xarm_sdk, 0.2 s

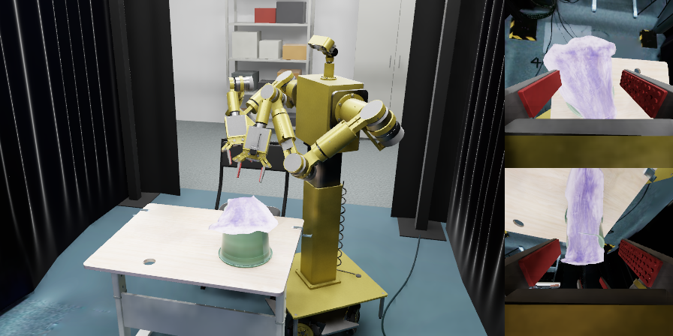R 426 63 336, 5 53 -85, -98 20 7, 81. L 460 257 337, 36 35 -87, 84 -53 13, 81. Camera 978 1745 959, -32 -88 -34, -94 34 0
right.set_servo_cartesian([425.6, 63.2, 336.4, 175.4, 31.7, -104.0])
right.set_gripper_position(828)
left.set_servo_cartesian([460.1, 257.5, 337.3, 171.4, -28.8, 62.0])
left.set_gripper_position(826)

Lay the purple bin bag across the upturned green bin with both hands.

finish()
